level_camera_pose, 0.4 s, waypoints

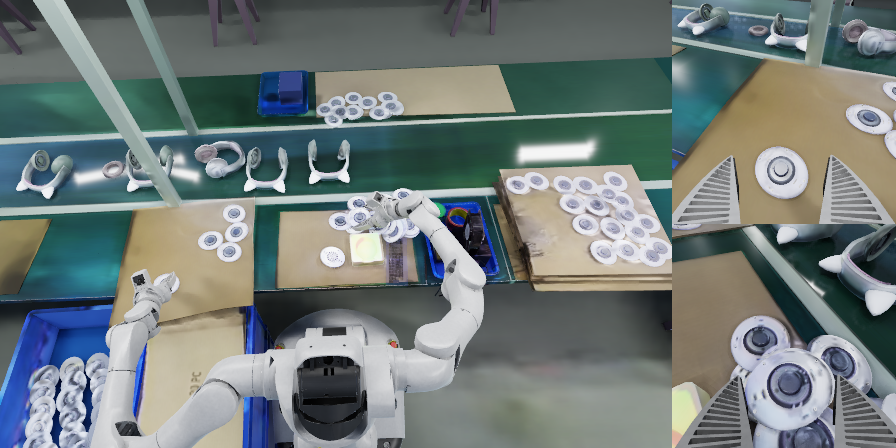R 66 1377 892, -54 76 35, 45 -9 89, 98. L -649 1297 590, -30 68 67, 92 1 40, 100. Camera 1414, -2 85 53, 100 3 0
R516844473446576535545491589098 L338824398470568567592501540100

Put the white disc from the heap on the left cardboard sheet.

R516844473446576536545491589091
